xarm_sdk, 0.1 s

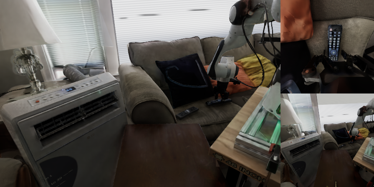R 371 -474 -97, 0 0 -100, -85 53 0, 68. Camera 2 691 524, 66 -60 -44, -69 -72 -6
arm.set_servo_cartesian([370.6, -473.7, -97.2, -180.0, 0.2, -121.7])
arm.set_gripper_position(649)

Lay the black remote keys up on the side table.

arm.set_servo_cartesian([371.5, -474.6, -107.3, -180.2, -0.2, -122.1])
arm.set_gripper_position(654)
